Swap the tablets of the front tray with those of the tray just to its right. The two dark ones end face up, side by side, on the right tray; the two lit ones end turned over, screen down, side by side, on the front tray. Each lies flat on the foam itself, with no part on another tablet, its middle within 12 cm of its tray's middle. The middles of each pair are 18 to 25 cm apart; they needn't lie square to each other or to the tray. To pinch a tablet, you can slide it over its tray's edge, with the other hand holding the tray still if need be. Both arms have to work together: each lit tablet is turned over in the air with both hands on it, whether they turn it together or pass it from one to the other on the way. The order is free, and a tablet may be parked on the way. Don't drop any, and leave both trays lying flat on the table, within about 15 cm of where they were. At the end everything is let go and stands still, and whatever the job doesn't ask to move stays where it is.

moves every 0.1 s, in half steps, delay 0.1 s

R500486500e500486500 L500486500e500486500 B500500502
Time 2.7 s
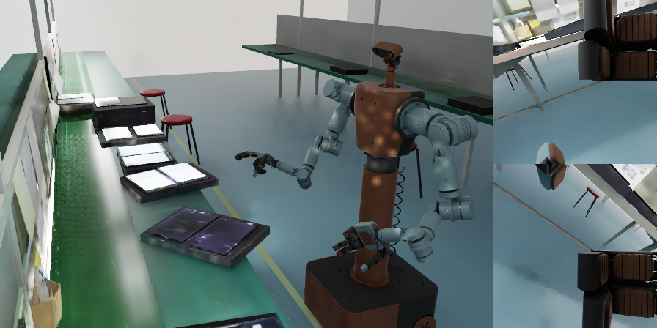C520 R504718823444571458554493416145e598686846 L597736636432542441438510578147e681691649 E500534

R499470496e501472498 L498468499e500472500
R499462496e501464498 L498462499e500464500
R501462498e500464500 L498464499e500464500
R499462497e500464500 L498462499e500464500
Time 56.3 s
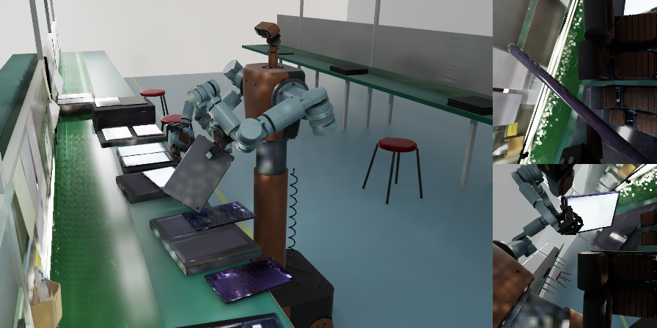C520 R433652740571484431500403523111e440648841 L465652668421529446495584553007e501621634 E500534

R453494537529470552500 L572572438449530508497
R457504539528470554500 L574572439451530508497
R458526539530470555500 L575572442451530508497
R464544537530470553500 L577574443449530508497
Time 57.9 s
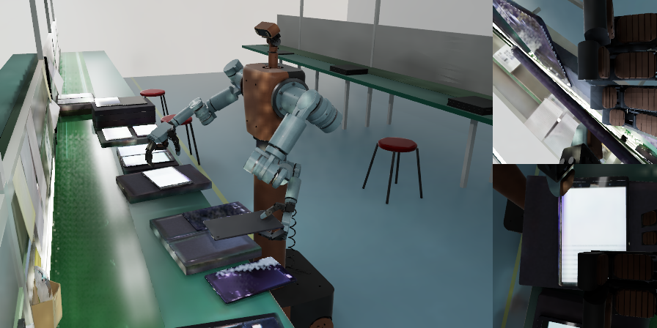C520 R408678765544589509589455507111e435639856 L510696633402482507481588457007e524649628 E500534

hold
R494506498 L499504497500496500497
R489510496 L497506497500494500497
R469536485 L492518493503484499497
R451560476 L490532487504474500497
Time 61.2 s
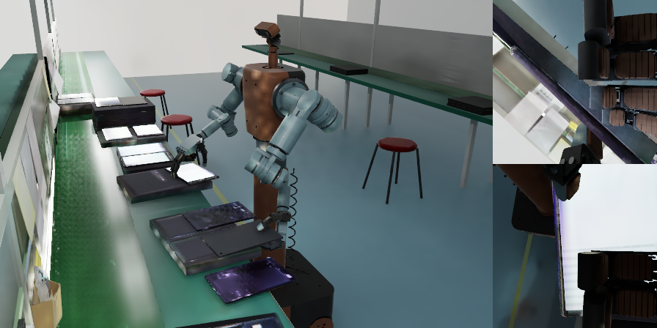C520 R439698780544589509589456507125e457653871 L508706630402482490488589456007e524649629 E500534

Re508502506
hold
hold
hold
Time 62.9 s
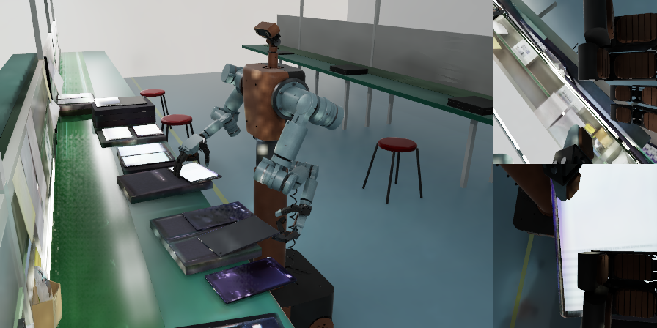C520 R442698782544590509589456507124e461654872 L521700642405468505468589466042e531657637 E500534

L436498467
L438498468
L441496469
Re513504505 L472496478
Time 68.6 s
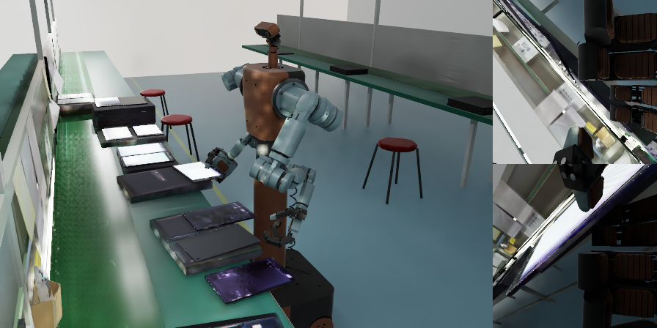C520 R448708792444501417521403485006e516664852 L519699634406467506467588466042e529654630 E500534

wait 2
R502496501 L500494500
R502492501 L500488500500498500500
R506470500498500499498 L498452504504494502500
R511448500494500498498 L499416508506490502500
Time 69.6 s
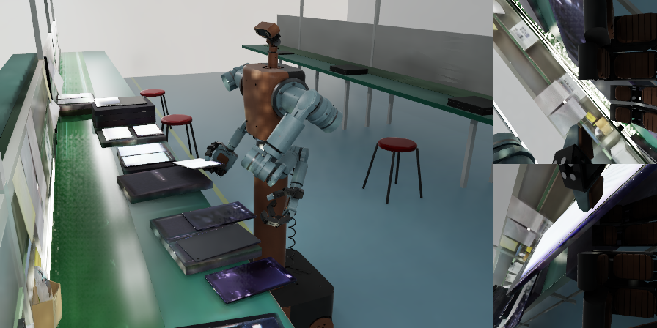C520 R448693780444485418508401513007e517664847 L512679643406467497470589465042e518648640 E500534

R473440385435500474498 L423474579497494501500
R483464435462502487498e489504463 L457486543e472476538
R492486484490502498498e497500490 L489496511e494496509
hold
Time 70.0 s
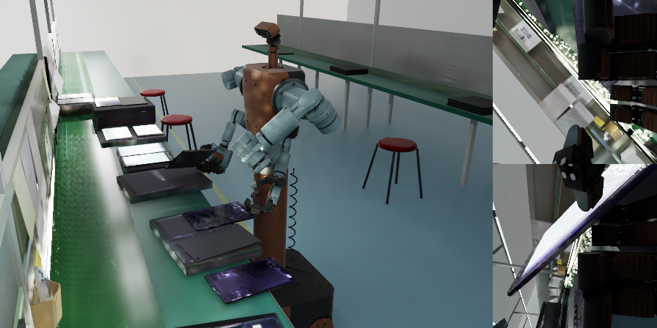C520 R444686765441469425497409540007e515665838 L501676653406467495471588463042e510643650 E500534

hold
hold
hold
R499496493496498498498 L498498499
R497494486493498497498 L494496498498498499500
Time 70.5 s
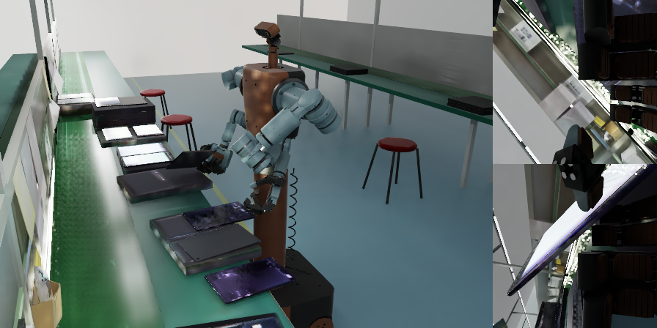C520 R444686765441469425496409541007e515665838 L502676653406467494471588463042e510643650 E500534

R497494492e500500496 L497498497e493492501
Re501500498 Le499498497
R494482463480500492498 L485494516
R494482463480500492498 L488496514
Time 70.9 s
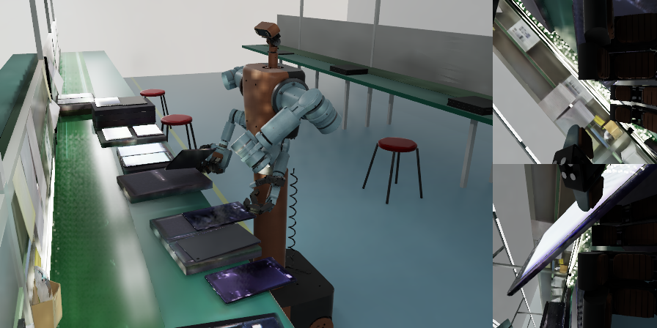C520 R443684761440465428493413548007e515665837 L500675654406467494472588462042e509643650 E500534

R496490490494502498498 L496498505
hold
hold
hold
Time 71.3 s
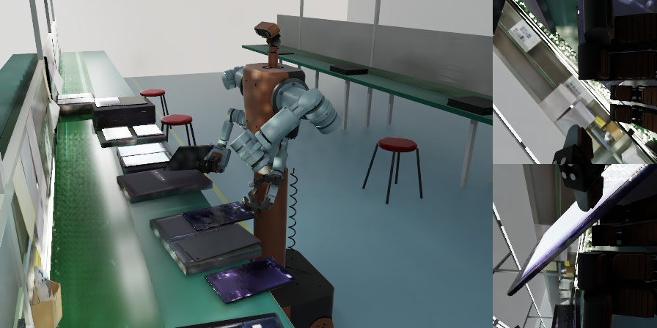C520 R443683760439464430492414551007e514665835 L500675655406467494471588463042e509643651 E500534

hold
Re498500504 Le501502498
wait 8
R501496492496496500498
R502494484493494501498
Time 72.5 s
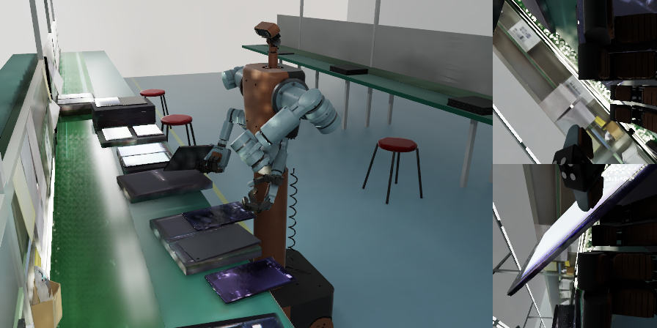C520 R443682759440463430492415552007e513666835 L499675655406467494472588462042e509643651 E500534

R504478454483486500498
R508462421470476499498
R509450404461470499498
R509448398459468501498
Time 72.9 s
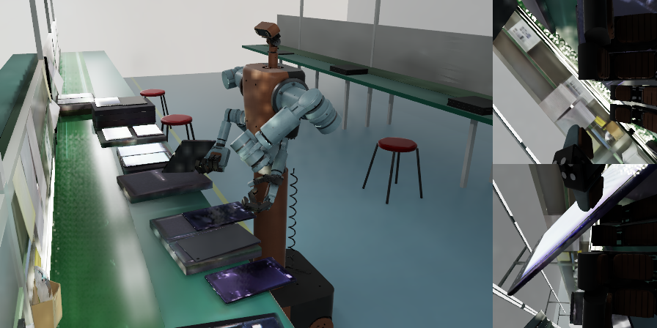C520 R446675743452448429481428566007e508667834 L499675655406467494472588462042e509643651 E500534

R508448395461468501498
R509450393461468501498
R506452399463470500498
R505456407466472499498
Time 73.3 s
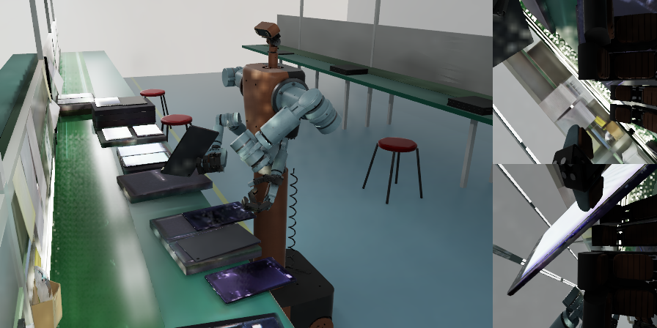C520 R448664720468428438463449578007e497669831 L499675655406467494472588462042e509643651 E500534

R502472442478484500498
R500492474492494499498
R500496489
hold
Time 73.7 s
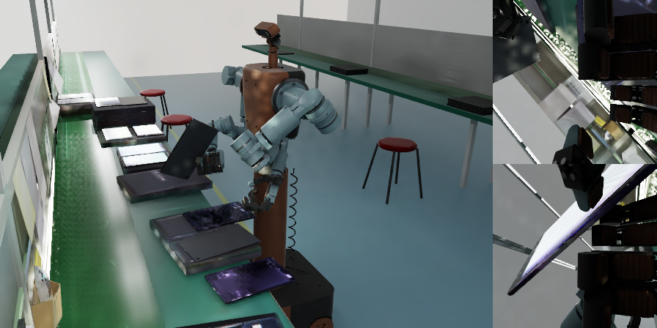C520 R448661712473422444456458580007e490669828 L500675655406467494472588462042e509643651 E500534

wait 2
B496496500
B492493501
B489490501
B487487501
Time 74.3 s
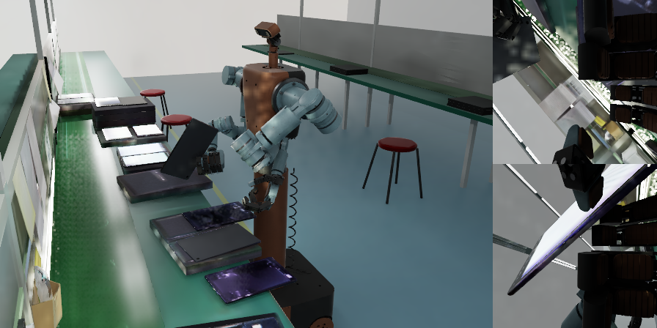C520 R449661713473422444456458580007e490669829 L500675656406467494472588462042e510643652 E500534

B486487501
B486487501
B486487501
B486487501
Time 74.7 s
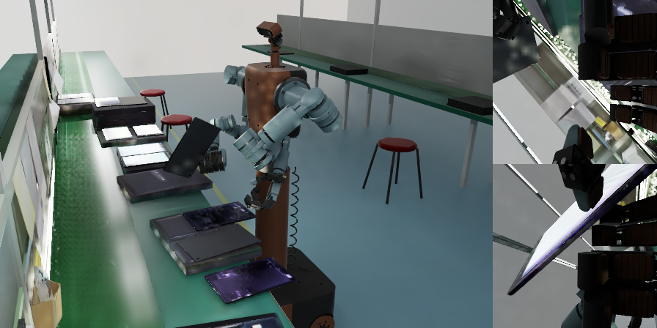C520 R451661717473422444456458580007e492669833 L503675660406467494472588462042e512643656 E500534

B487486501
B487486501
B487487502
B486487502
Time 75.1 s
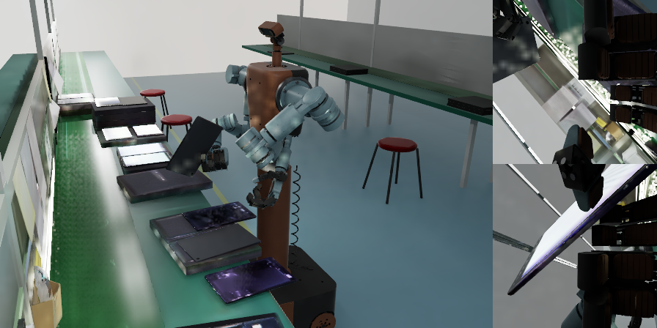C520 R453661722473422444456458580007e494669838 L504675665406467494472588462042e514643661 E500534

B486487501
B486487501
B486487501
B486487502
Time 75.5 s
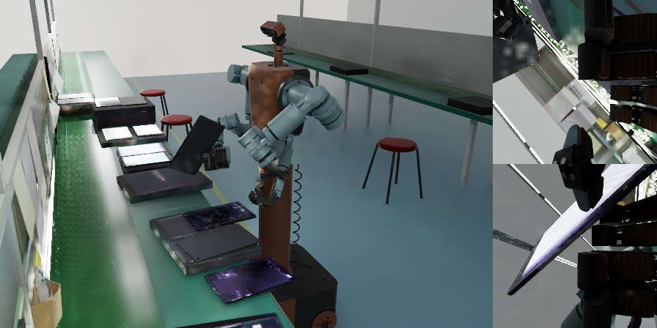C520 R456661726473422444456458579007e496669842 L507675669406467494472588462042e516643665 E500534

B487487502
B487486502
B487486501
B486486501
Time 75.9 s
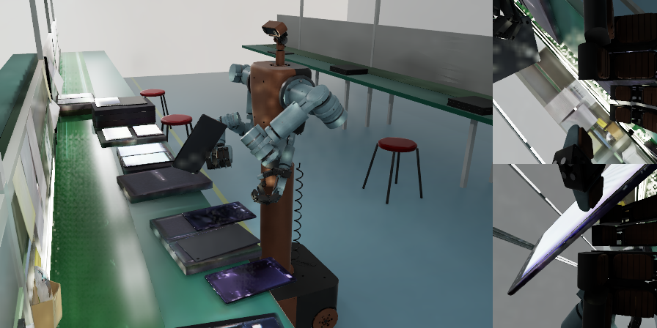C520 R458661730473422444456458579007e498669846 L509675673406467493472588462042e519643669 E500534

B486487501
B486487502
B486487502
B486487502
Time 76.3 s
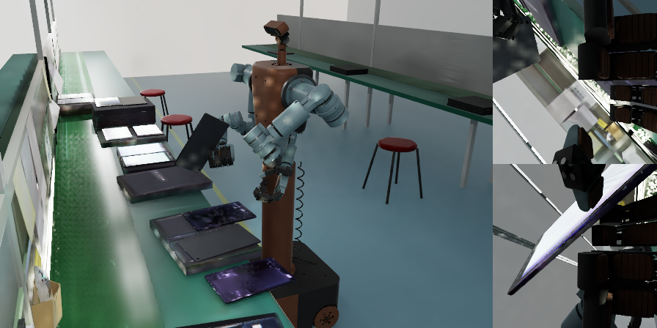C520 R460661734473422444456458579007e500669850 L511675678406467493472588462042e521643674 E500534

B486487501
B490490501
B494493501
hold
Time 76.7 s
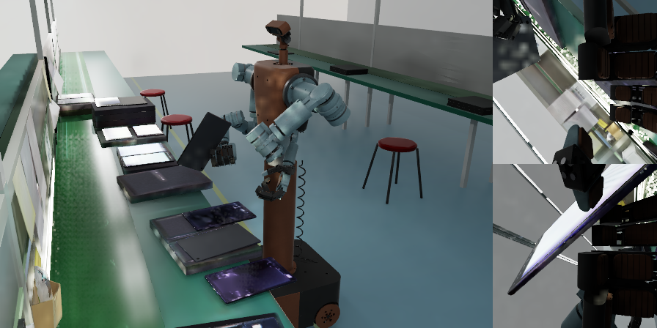C520 R462661738473422443456458579007e502669854 L513675681406467493472588462042e523643677 E500534

hold
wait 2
L499508502501498498500
L499518502503498499500
L498558504508494497500
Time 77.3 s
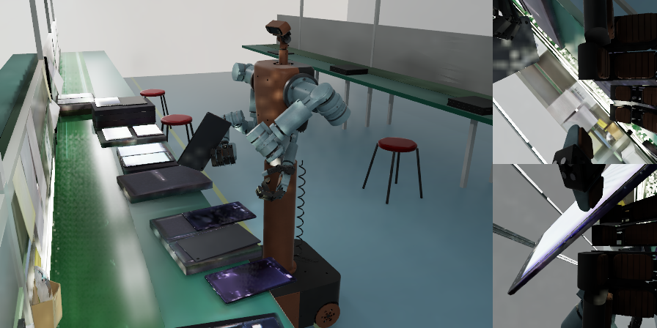C520 R462661738473422443456458579007e502669854 L513677682406467492473589462042e523643678 E500534

L499596508510490496500e503506503
L489606506504494500500e508512512
L475608507497502501500
L461578495493504501500
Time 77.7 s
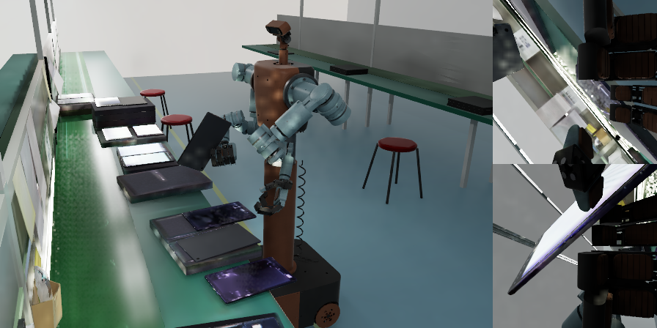C520 R462661738473422443456458579007e502669854 L510699683406469487475590465042e525645678 E500534

L445548481490504502500
L434522470495502502500
L429504463
L431498462
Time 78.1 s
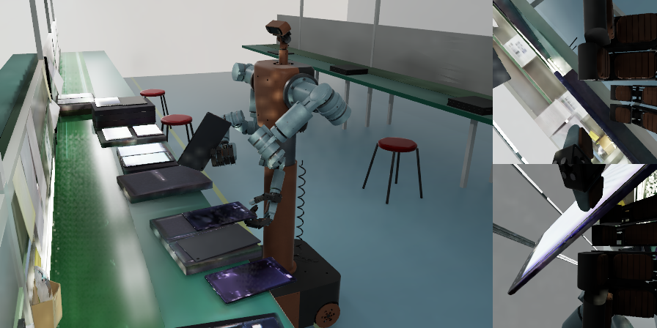C520 R462661738473422443456458579007e502669854 L497706679405468492474589462042e524644677 E500534

L437496465
L461496479e498492484
L483498489e504502491
L496502494
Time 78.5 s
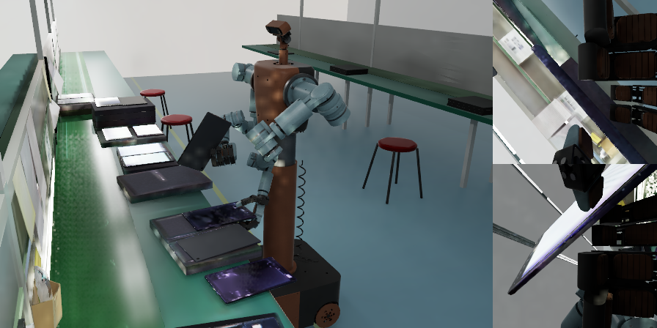C520 R462661738473422443456458579007e502669854 L488705673406468491473588462042e522641674 E500534

hold
hold
hold
L500500500498500499460
L500500500498500499460
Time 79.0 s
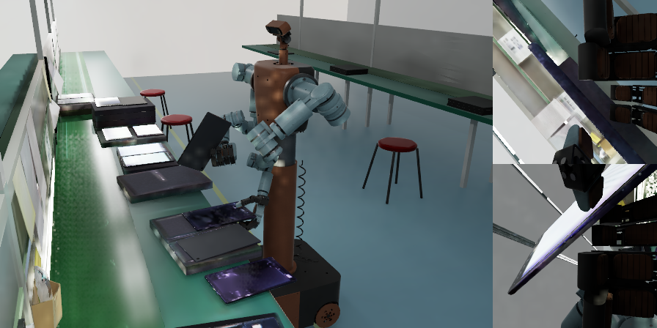C520 R462661738473422443456458579007e502669854 L487706673405469492474589462011e522641673 E500534

L499500502499500502493
L500500500499500502495
L502500501500500500495
L500498500500500500495
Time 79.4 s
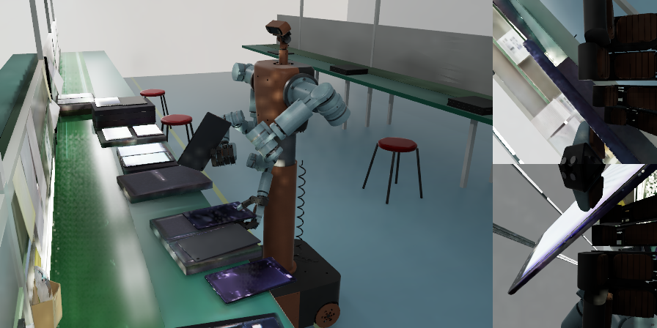C520 R462661738473422443456458579007e502669854 L488706673406468491474588461009e522641673 E500534

L500496500
L502494501
L510476502
L519460501
L531464474500498500495
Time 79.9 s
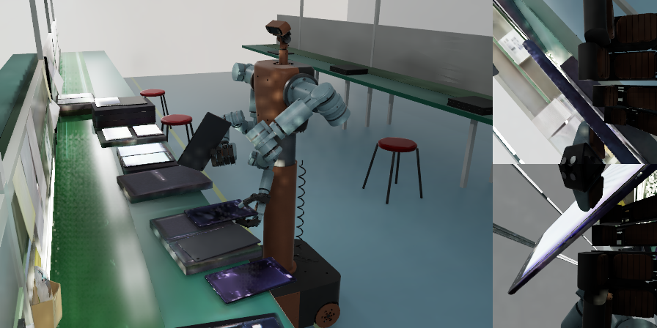C520 R462661738473422443456458579007e502669854 L490701674405468491474589462009e522639670 E500534

L540474445
L549486421500496500495
L555494400500494500495
L558498394498494499495e544488410
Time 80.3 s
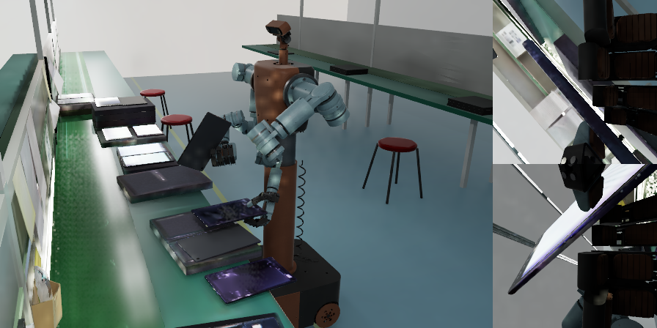C520 R462661738473422443456458579007e502669854 L500698658406468488475589461009e525636658 E500534

L555498395498494499495e552486411
L543508408
L528516423500496500495
L507522453
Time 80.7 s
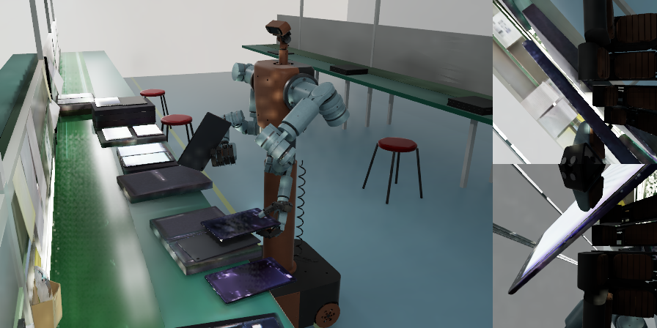C520 R462661738473422443456458579007e502669854 L509700639406469485477589461009e533633645 E500534

L494528478
L495518491
L499508497
hold
